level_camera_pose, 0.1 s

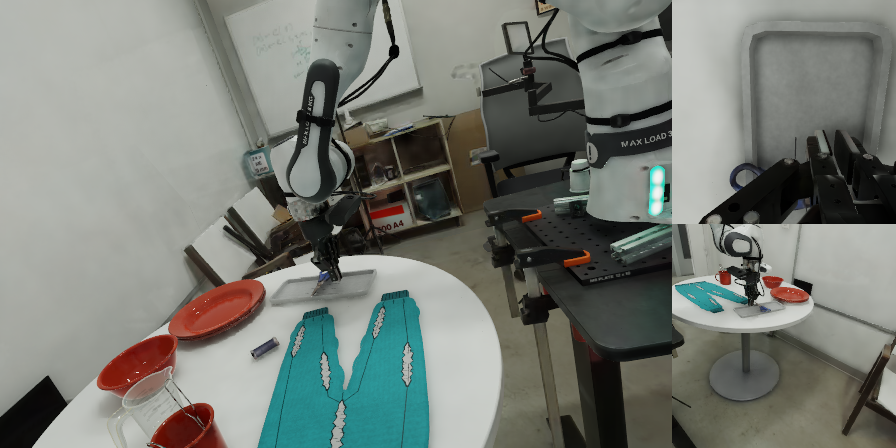R -127 400 866, 4 100 -2, -35 0 -94, 12. Camera 439, -10 30 95, 95 30 0
R468600466504600498465500406012

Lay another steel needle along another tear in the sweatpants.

R466604467503600499466500406012
